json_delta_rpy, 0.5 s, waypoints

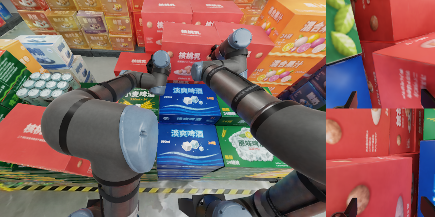R 745 -333 1181, 60 -3 -80, -80 5 -60, 88. L 759 -70 1086, 59 -14 -80, 78 -19 60, 87. Camera 90 -10 1671, 56 -4 -83, -4 -100 2

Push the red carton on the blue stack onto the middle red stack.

{"right": {"position": {"x": 8.0, "y": -0.3, "z": -2.0}, "rotation": {"roll": 0.0, "pitch": -0.4, "yaw": -0.4}}, "left": {"position": {"x": 6.0, "y": -0.2, "z": 0.0}, "rotation": {"roll": 0.1, "pitch": 0.1, "yaw": -0.6}}}
